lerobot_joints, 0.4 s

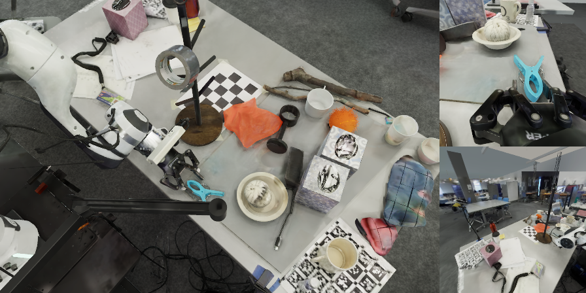R joints 41 61 -49 -127 -59 159 -25, 467 -268 24, 4 -86 -50, -100 -4 0, 52. Camera 227 -564 1018, 35 29 -89, 62 -78 -1
{"j1.pos": 40.7, "j2.pos": 61.3, "j3.pos": -49.4, "j4.pos": -127.2, "j5.pos": -58.9, "j6.pos": 158.9, "j7.pos": -25.4, "grip.pos": 60}

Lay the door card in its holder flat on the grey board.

{"j1.pos": 44.7, "j2.pos": 43.1, "j3.pos": -48.2, "j4.pos": -135.0, "j5.pos": -53.5, "j6.pos": 155.7, "j7.pos": -37.2, "grip.pos": 75}
